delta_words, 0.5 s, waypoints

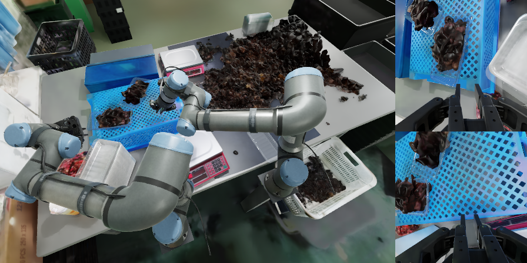R -205 787 589, -42 89 18, 90 41 14, 16. L -539 752 439, 4 85 53, 34 49 -81, 25. Camera 1055, 0 86 51, 100 0 0

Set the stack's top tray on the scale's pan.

R right 168 near 19 tipnear 1 ccw 3 tipright 4 open 26 L right 7 up 2 near 74 tipnear 19 ccw 33 tipright 11 close 1
